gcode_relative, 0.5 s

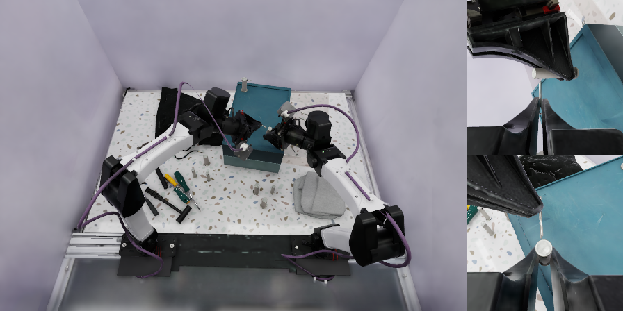R 333 -112 236, 54 80 -25, 82 -57 -3, 13. L 335 -78 280, 7 -90 -43, -30 39 -87, 2. Camera -184 -15 979, 50 2 -87, 2 -100 -1

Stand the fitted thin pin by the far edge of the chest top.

T1 G91 G1 X-1.0 Y0.7 Z-1.1 A0.0 B0.1 C-0.1 S0.0
T2 G91 G1 X-0.3 Y-1.7 Z0.3 A0.0 B0.0 C0.0 S0.0
